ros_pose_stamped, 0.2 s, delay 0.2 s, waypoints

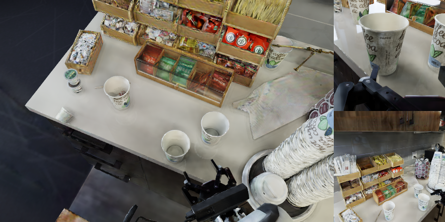R 431 -63 71, 60 74 -31, 78 -63 2, 87. Camera 196 -82 848, 41 22 -88, 46 -89 0
pose: {position: {x: 0.4308, y: -0.0625, z: 0.0711}, orientation: {x: -0.729, y: -0.354, z: -0.532, w: 0.246}}
gripper: {position: 0.0874}

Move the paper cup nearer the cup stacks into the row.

pose: {position: {x: 0.4156, y: -0.0465, z: 0.0813}, orientation: {x: -0.727, y: -0.368, z: -0.517, w: 0.260}}
gripper: {position: 0.0877}
